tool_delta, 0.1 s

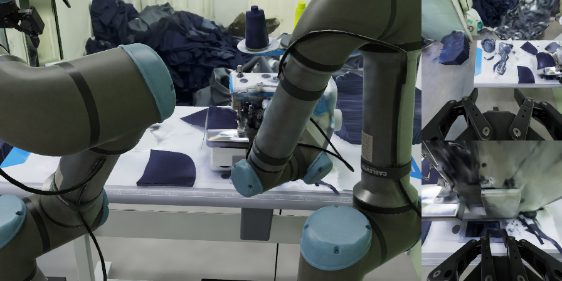R 162 759 1188, 3 82 57, 100 0 -6, 32. L -433 391 1128, 4 88 48, 100 -1 -6, 87. Camera 801, 0 49 87, 100 0 0

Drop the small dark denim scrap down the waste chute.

R504482518499500500468
